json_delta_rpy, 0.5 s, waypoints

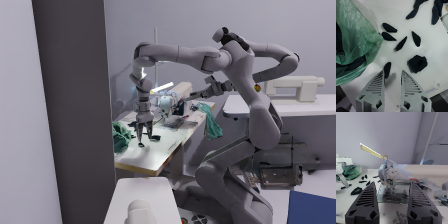R 282 -259 210, 93 1 -37, 2 -100 1, 119. L 433 112 44, 0 0 -100, -53 -85 0, 60. Camera -327 1667 840, 34 -87 -34, -93 -37 0

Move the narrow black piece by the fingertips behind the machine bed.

{"left": {"position": {"x": 12.5, "y": 24.8, "z": -0.5}, "rotation": {"roll": 0.1, "pitch": 0.1, "yaw": -10.3}, "grip": 0.51}}
